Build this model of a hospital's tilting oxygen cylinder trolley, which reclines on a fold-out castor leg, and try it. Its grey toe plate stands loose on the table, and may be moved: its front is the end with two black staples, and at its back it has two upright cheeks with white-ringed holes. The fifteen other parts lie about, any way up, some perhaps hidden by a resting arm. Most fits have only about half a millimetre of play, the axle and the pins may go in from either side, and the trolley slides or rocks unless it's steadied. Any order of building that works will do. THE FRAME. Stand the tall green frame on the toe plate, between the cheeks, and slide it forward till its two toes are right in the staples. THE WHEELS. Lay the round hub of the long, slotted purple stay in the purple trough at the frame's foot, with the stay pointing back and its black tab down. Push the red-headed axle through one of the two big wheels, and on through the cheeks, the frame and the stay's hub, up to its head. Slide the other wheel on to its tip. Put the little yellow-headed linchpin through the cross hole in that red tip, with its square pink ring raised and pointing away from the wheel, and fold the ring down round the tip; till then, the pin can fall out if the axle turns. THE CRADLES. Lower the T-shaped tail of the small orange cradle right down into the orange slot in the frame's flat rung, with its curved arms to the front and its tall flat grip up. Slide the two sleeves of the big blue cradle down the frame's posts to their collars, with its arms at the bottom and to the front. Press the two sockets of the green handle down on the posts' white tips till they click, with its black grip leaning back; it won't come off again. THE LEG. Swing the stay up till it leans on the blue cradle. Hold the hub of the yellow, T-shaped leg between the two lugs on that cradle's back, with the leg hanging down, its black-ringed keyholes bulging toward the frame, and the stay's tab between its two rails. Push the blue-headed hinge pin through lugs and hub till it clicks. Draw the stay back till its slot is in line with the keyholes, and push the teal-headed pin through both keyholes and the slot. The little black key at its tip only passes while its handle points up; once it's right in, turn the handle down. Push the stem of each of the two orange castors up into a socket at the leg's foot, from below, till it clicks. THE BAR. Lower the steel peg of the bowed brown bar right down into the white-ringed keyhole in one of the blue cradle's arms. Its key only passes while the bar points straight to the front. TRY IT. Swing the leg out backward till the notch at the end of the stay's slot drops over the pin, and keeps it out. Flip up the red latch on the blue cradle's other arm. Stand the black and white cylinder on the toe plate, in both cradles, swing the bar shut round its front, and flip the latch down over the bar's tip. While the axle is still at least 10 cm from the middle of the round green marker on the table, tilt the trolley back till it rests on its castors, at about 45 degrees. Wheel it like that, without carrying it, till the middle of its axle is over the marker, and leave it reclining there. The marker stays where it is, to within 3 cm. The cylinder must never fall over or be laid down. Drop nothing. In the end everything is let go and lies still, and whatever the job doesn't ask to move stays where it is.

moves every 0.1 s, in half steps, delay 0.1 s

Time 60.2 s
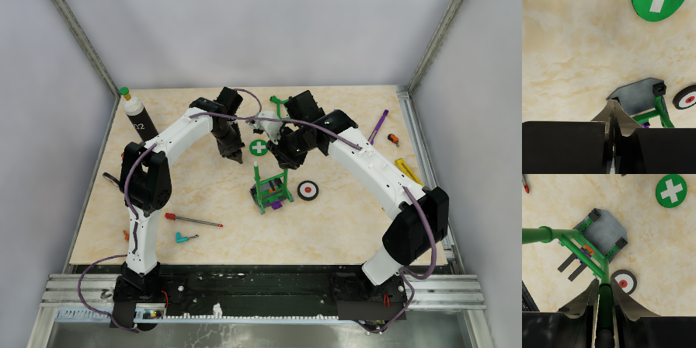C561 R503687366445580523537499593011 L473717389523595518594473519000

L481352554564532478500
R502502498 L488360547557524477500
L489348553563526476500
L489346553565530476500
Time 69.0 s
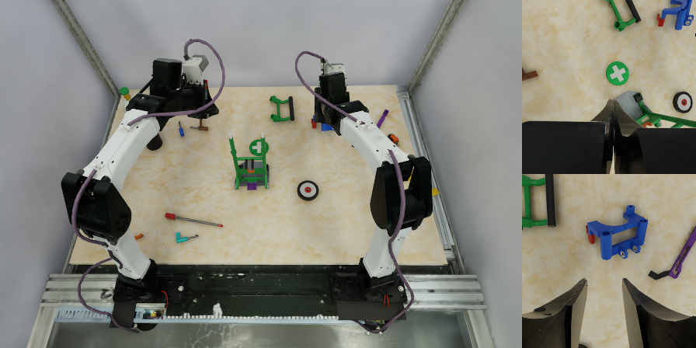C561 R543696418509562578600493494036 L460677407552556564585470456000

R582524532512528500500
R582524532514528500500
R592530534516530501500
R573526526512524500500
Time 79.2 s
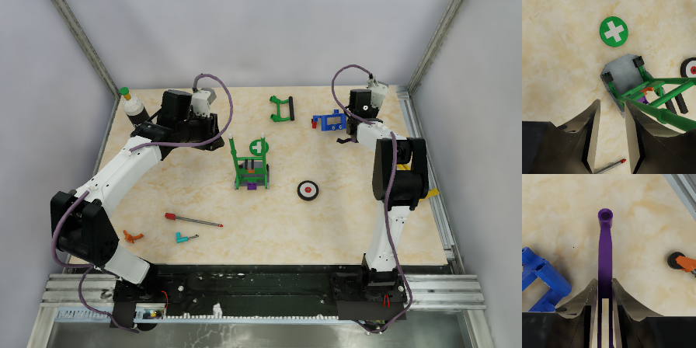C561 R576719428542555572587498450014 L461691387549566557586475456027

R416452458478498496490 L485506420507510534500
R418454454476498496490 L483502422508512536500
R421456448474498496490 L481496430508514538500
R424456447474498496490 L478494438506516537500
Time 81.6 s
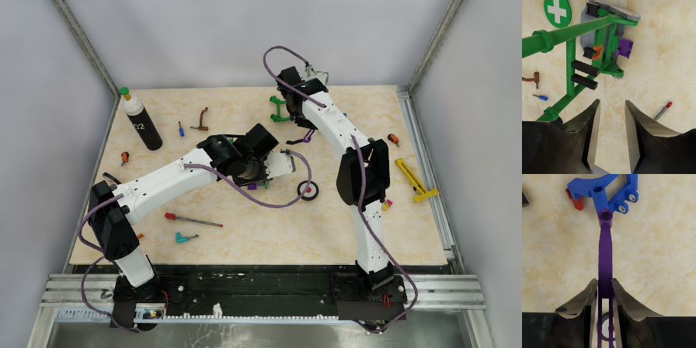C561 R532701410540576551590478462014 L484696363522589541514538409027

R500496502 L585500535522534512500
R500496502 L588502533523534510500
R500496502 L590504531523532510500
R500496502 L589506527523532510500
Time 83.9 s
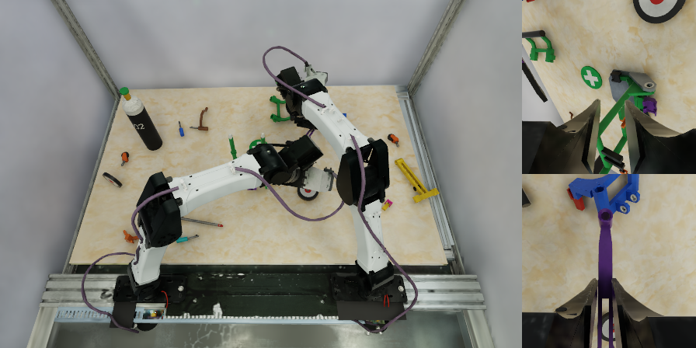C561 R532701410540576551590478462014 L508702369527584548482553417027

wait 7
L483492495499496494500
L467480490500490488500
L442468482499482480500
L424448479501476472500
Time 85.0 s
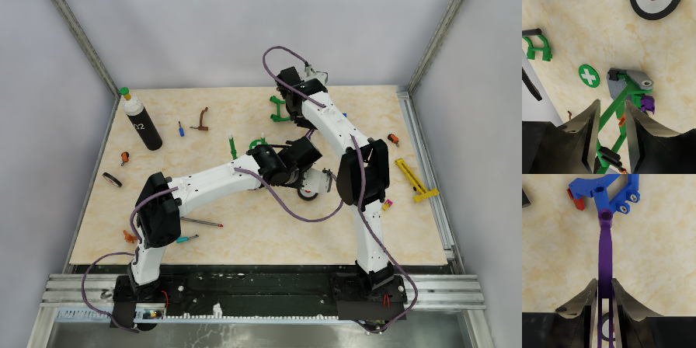C561 R532701410540576551590478462014 L505703367525585547483551416027

L441442486503478470500
R499508494499502504490 L440438492506474464500
R500518488499506506490 L434452493504472464500
R499526482498508510490 L425468487499472467500
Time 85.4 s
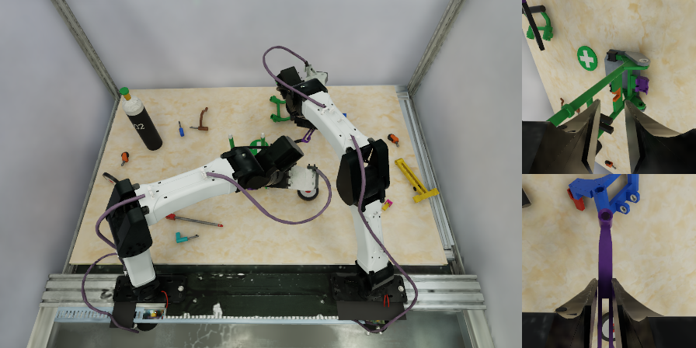C561 R532701410540576551590479461014 L496695364531580551497554416027

R501542472496514513490 L419460486500470465500
R500554465495518517490 L423450487502468462500
R499548471495516517490 L443464490501474468500
R495550469497518520490 L449472491501476472500
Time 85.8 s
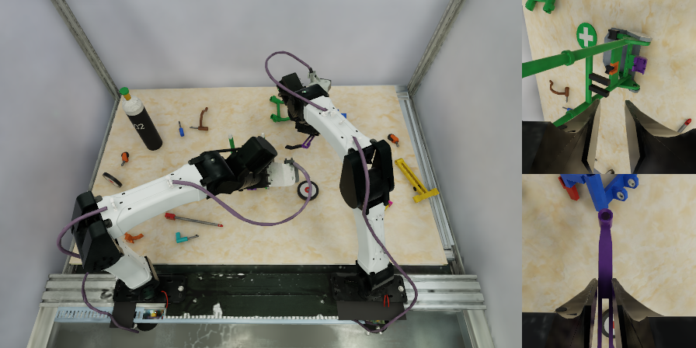C561 R533706405540578548588482457014 L485689361534576555512554417027

R493552466498520522490 L452480494500478476500
R494554461498522522490 L482502501504486487500
R494552463497520520490 L513510508511494496500
R491536478497514516490 L552520519520502503500
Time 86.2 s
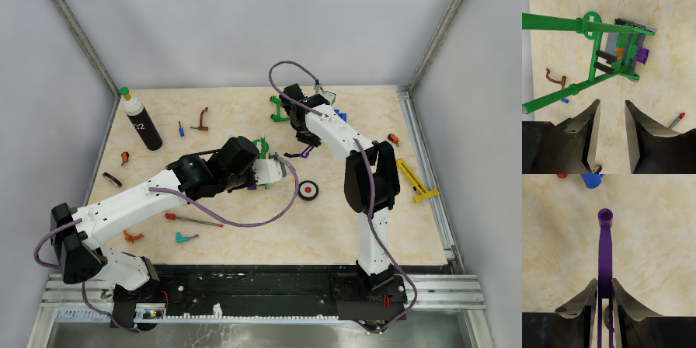C561 R533712400538582544586487450014 L479685360536573558522554419027

R492524488498510512490 L575534525526504513500
R495518495499506508490 L563532525522504512500
R497516495497504506490 L564522531528504513500
R499516494 L567504538535504510500
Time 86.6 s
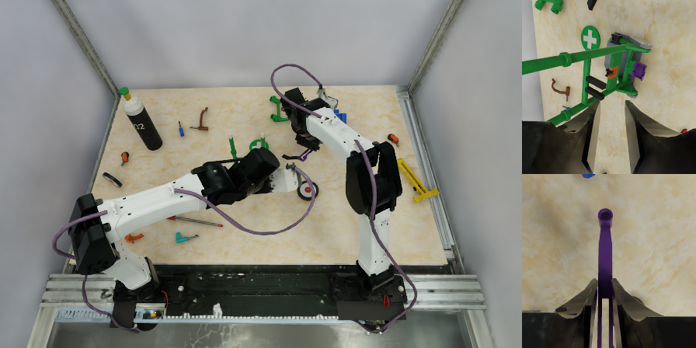C561 R532714398536583543584492446014 L489692360534572561515560421027

R499514492 L575496537537506510500
R501514492 L587504535538508513500
R503512492 L585506537538508514500
R503508496 L579502538538506513500
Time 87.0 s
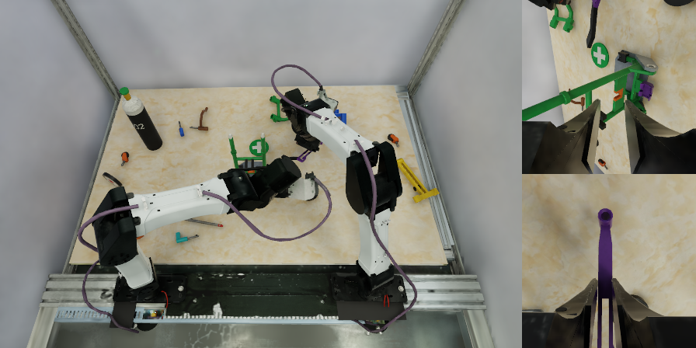C561 R531715398535584542583493445014 L499696363531567568504570429027

R502506498 L581502538538508513500
L581502538538508513500
L577500537536508512500
L571502538535506512500
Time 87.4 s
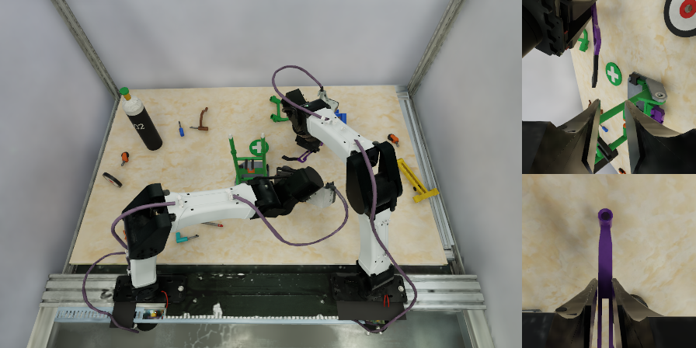C561 R532715398535584541583493445014 L512700367530560574493579439027

L557500538531504509500
L546496538527502507500
L539494533524502504500
L526488525520500501500
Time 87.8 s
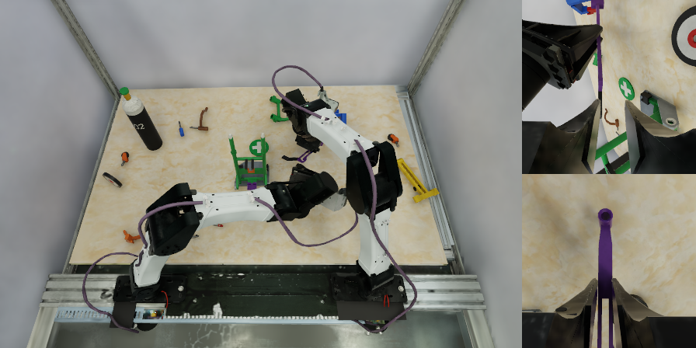C561 R532715398535584541583493445014 L521704371530553579483585450027

L518488525516498499500
L512490524514498498500
L512492526512498498500
L510498528511498498500
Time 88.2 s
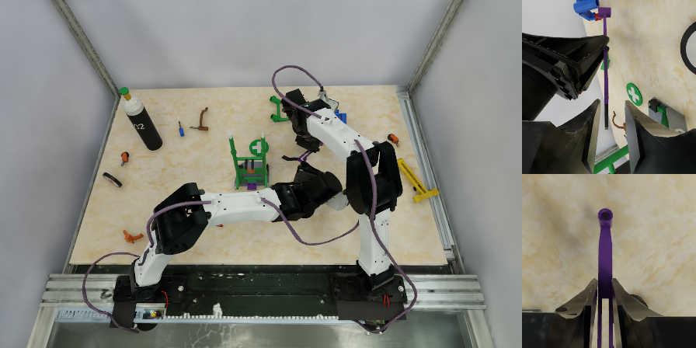C561 R532715398535584541583493445014 L524704373531550581481587454027

L507500530510496500500
L507500530511496498500
L503498531511496498500
L497494528509494497500
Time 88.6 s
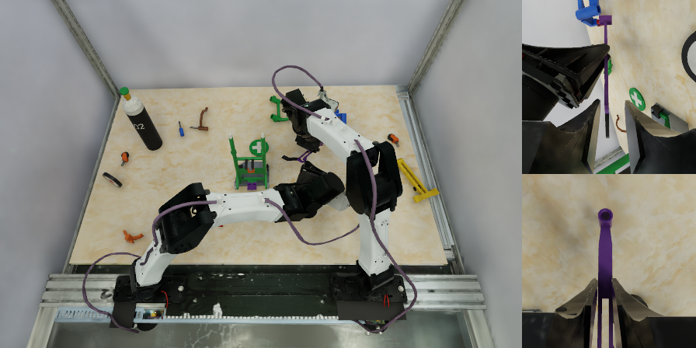C561 R532715398535584541583493445014 L526706374531549581479587455027

L494492525509494497500
L494490523507492495500
L492492521507492495500
L492494521507492495500
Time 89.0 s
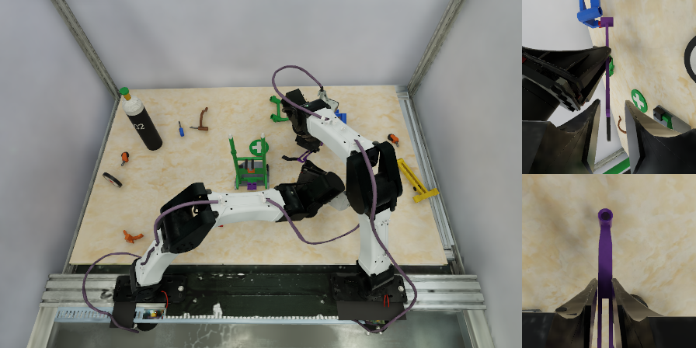C561 R532715398535584541583493445014 L527706375531548582478587457027

L493494519505494497500
L494496513504496499500
L497498506
hold
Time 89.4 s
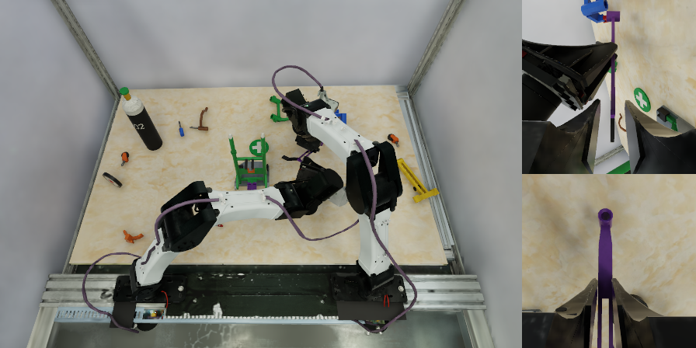C561 R532715398535584541583493445014 L526705378529545584481589458027

L503502496
L501504496
L501504496
L501504496
L501504496
L501504496
L501504496
L501504496
hold
L496510510
L495516519498500502500
L494520523
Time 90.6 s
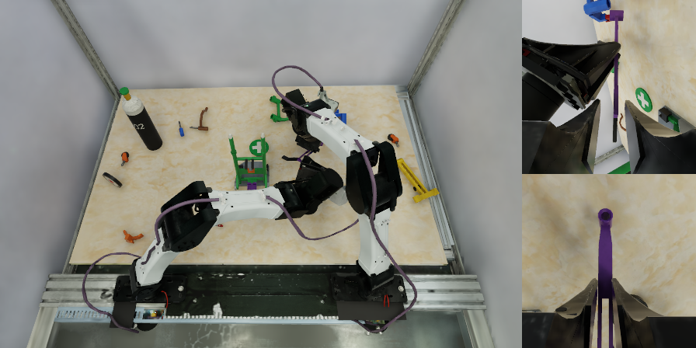C561 R532715398535584541583493445014 L526705378529545584481589459027

L496520526
L498514526
L500508524
L505504517
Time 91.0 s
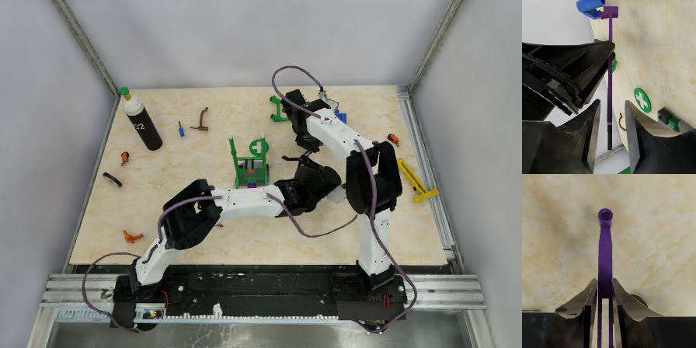C561 R532715398535584541583493445014 L524707381527546584480589458027

L505504517
L505504519
L505504519
L505500517
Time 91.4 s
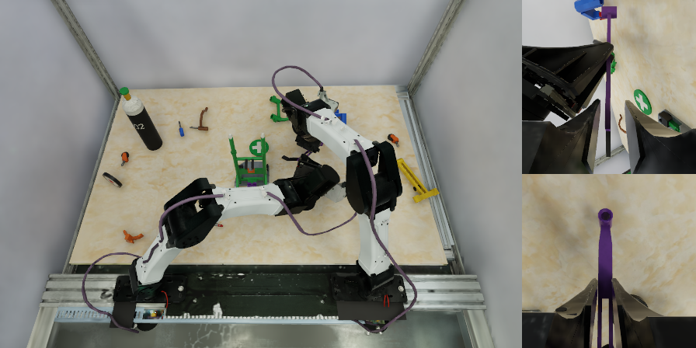C561 R532715398535584541583493445014 L524709382527546584479588458027

L506496511
L509494508
L509492506
L509494506
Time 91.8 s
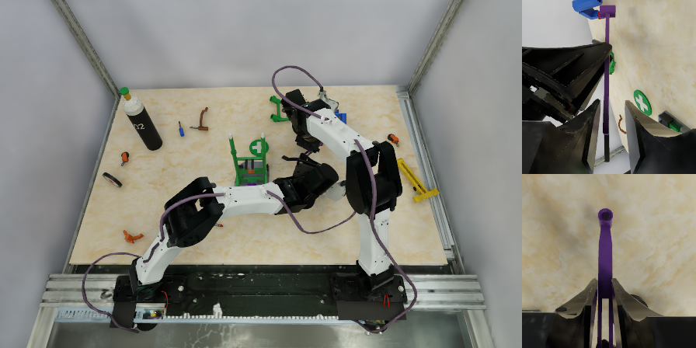C561 R532715398535584541583493445014 L524710383527547584479588458027

L507494507
L505494507
L503494505
hold
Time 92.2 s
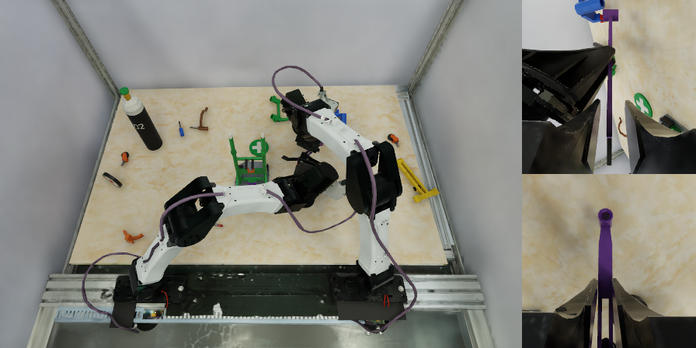C561 R532715398535584541583493445014 L525709384529546584481589458027

hold
hold
hold
L500502498500500502473
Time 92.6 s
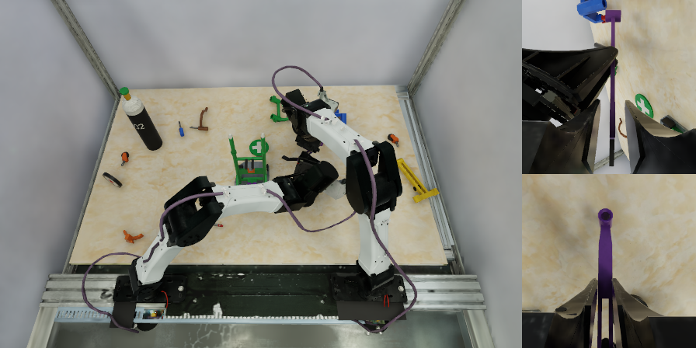C561 R532715398535584541583493445014 L525709384529546584481589458027

L500502498500500502473
L500502498500500502483
hold
hold
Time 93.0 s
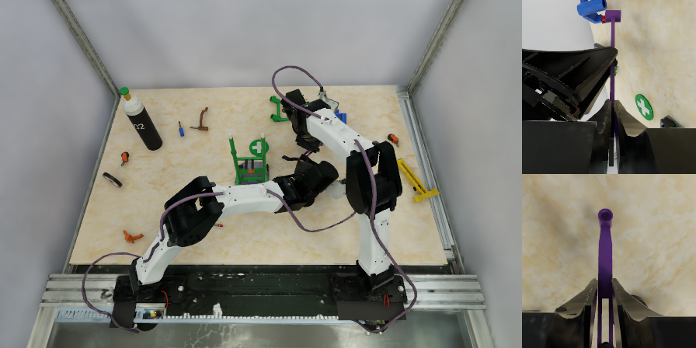C561 R532715398535584541583492445014 L525709384529546584481589458005

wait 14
R500498500500500500523
R500500500500500500523
R500500500500500500521
hold
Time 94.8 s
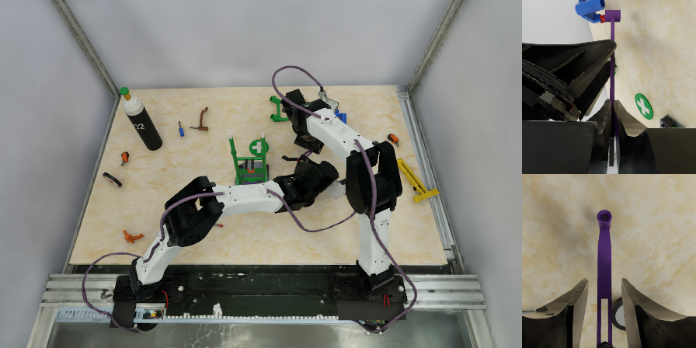C561 R532715398535584541583492445036 L525709384529547583479588458005

hold
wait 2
R495480495
R487462492
R485442491
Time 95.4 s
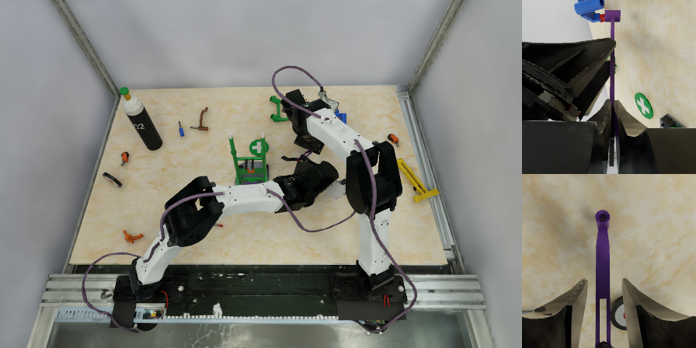C561 R532715397536584540583491445036 L524709384529547584479588458005

R482424497
R482440497
R487462494
R491482492
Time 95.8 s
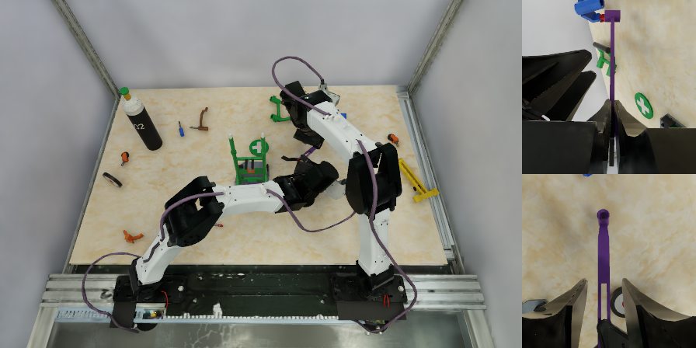C561 R531708397535584541583492445036 L524709384529547584479588458005

R492484497
R492484501
R489484504
R489484504506498501500
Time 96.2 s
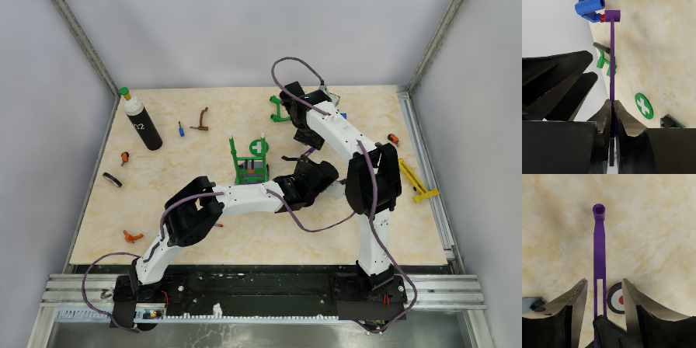C561 R531708396536585539583490445036 L525709384529547584480588458005

R493486505
R497490504
R501492504
R503492505
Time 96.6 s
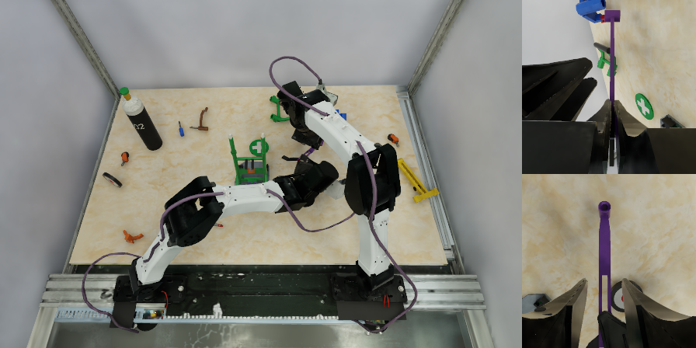C561 R530707396535585540583491445036 L525709384529546584480588458005

R501492504
R502494502
R502494502
R500494502
R500496502
R500496502
R500496502
R500496502
R502496500
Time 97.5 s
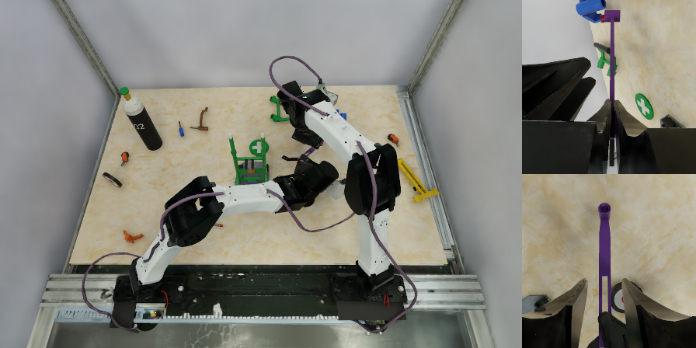C561 R530706396535584541583492445036 L525709384529546584480588458005

R502496500
R502496500
hold
hold
hold
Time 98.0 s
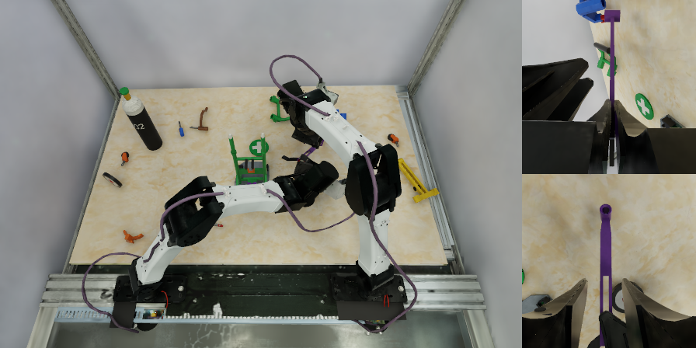C561 R530706396535584541583492445036 L525709384529546584480589458005

hold
L490502484497494491496
L483502467495488481496
L468504450493480468496
L460494435493474458496
L459470428495468446496
L463448433498464437496
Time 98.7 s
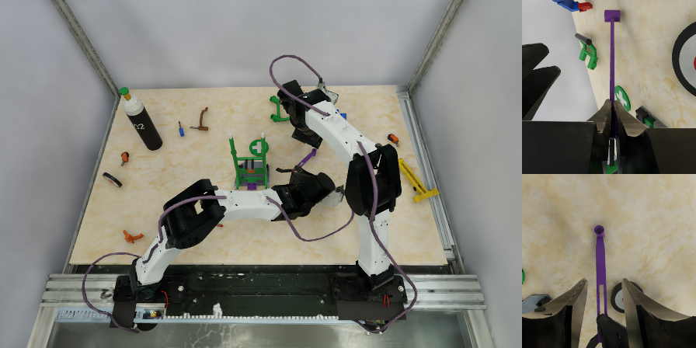C561 R530706396535584542583492445036 L519716376525549584490587452005

L460446437499462433496
L454458438497462435496
L452470437496460437496
L450476435494460438496
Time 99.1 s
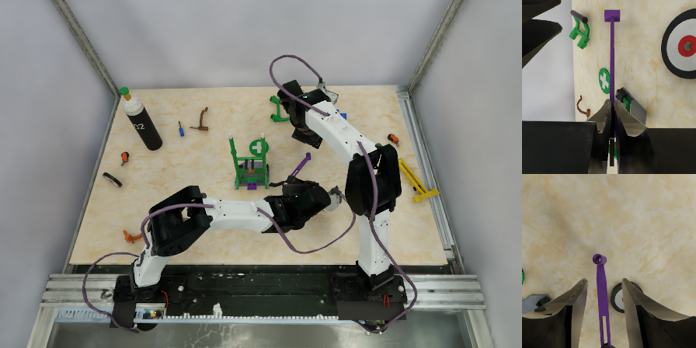C561 R530706396535584542583492445036 L513713367523544587520585452005

L450478435496460439496
L446480432494462440496
L442482432493460444496
L440484433493460446496
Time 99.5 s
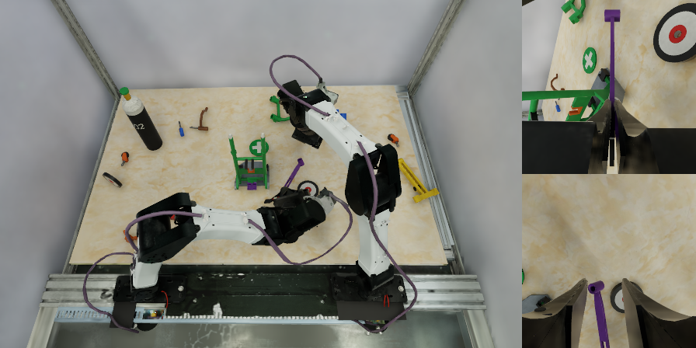C561 R530706396535584542583492445036 L509712358520541589546576454005

L438486433493460446496
L432492432492460450496
L430494434494460450496
L430494436494460450496
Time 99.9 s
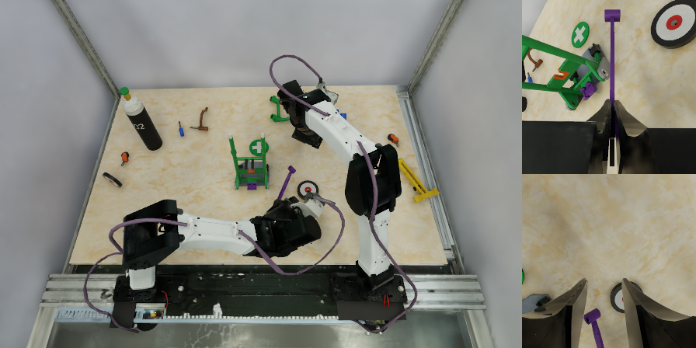C561 R530706396535584542583492445036 L503711348516540590570560460005

L425496441496460453496
L424496447498460453496
L421496462500460453496
L421498475502462452496
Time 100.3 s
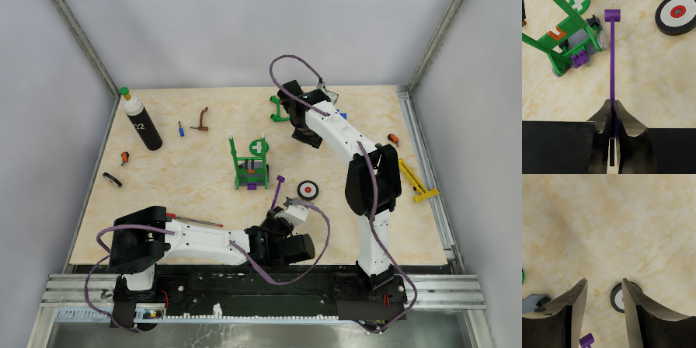C561 R530706396535584542583492445036 L497712339512541591587539471005

L421502489506462452496
L424502495508464451496
L437506500509470459496
L449508502510476467496
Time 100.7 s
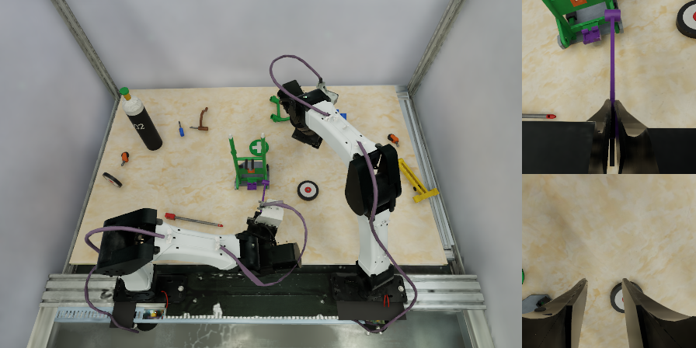C561 R530706396535584542583492445036 L487715337505539592598515488005

L461506504510482475496
L467504503509486481496
L473498504508490487496
L477498504508492491496
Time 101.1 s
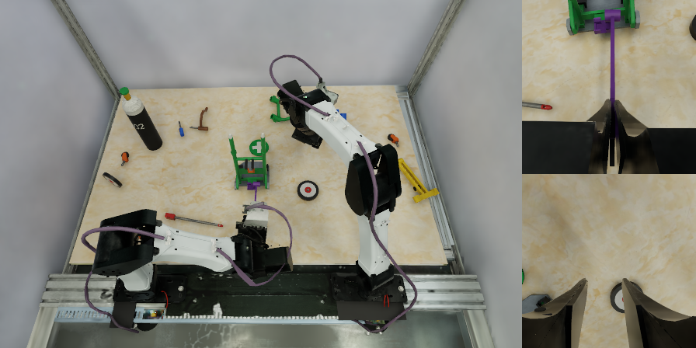C561 R530706396535584542583492445036 L484718337503538592600505495005

L479498505509492493496
L479504505509494495496
L477506504509494497496
L477506502508496499496
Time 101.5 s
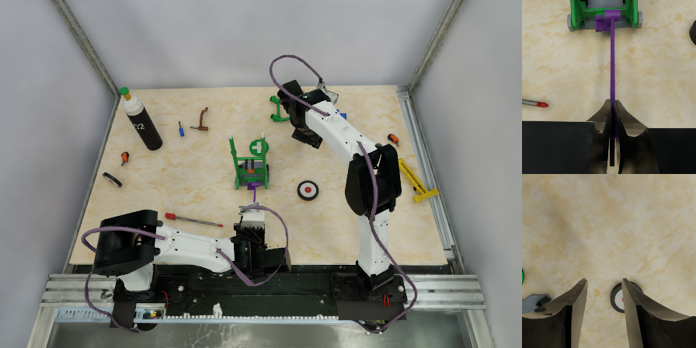C561 R530706396535584542583492445036 L484719337503537593600501497005

L479500503508496501496
L481498503508496503496
L481496503507496505496
L481496503507498507496
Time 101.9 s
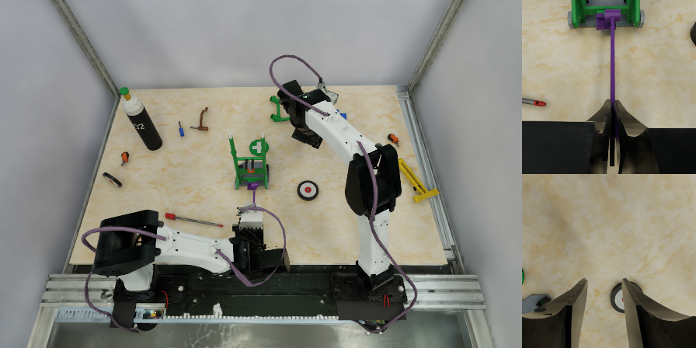C561 R530706396535584542583492445036 L484720337503537593600498498005

L481496503507498507496
L481498503505498509496
L482500501503498509496
L486502500501500506496
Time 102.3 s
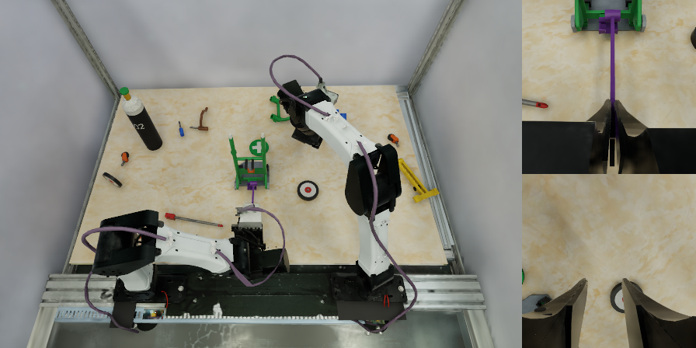C561 R530706396535584542583492445036 L483719338502535594600499499005

L492502499
L496502497
hold
hold
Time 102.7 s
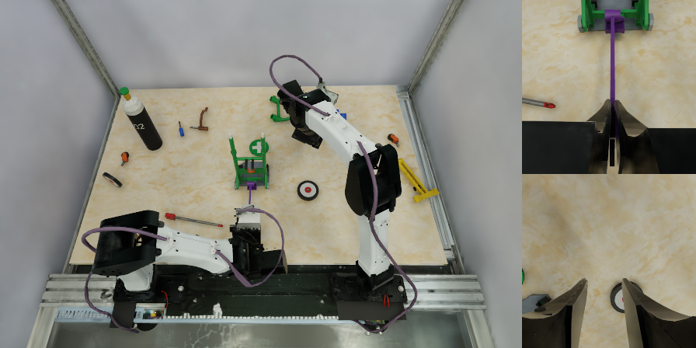C561 R530706396535584542583492445036 L481720337501534594600501499005

L504498501
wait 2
L506498499
L511496496501498496496
L511496496
L511496498
L512496500
L512498502
L512498502
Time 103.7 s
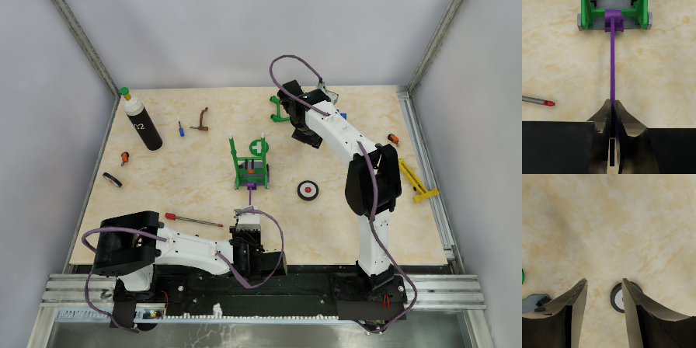C561 R530706396535584542583492445036 L481719337501534594600501499005

L512498502
L510498502
L506498501
hold
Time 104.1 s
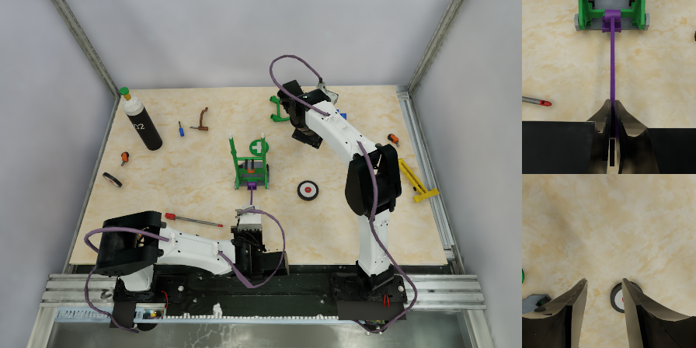C561 R530706396535584541583492445036 L482719337501534594600499499005

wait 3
L500500502
L498502502
hold
L496502501
L496502501
L496502501
L496502501
L496502501
L496502501
L496502501
L496502501
L496502501
hold
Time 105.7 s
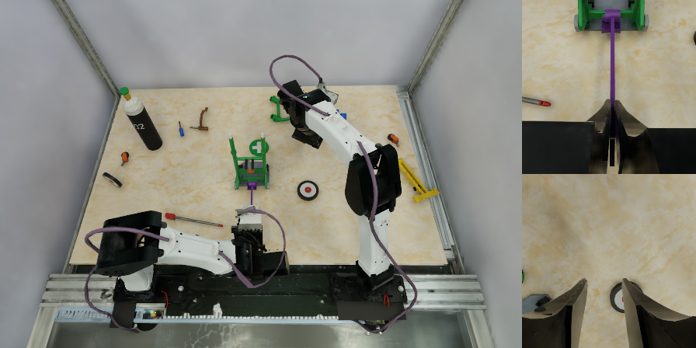C561 R530706396535584541583492445036 L482719337501534594600500499005

hold
hold
hold
hold
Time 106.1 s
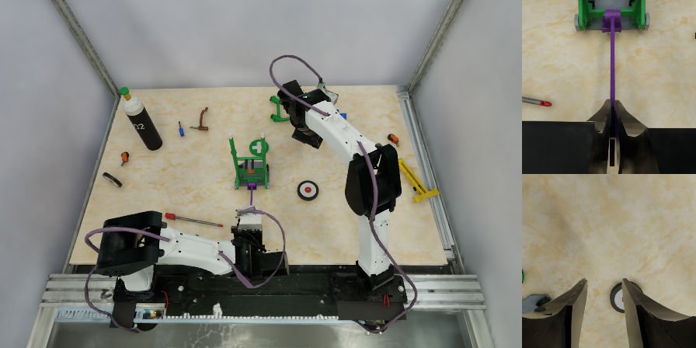C561 R530706396535584541583492445036 L482720337501534594600501499005

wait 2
L500504500
L500510500
L502514502
L502518502
L502522500
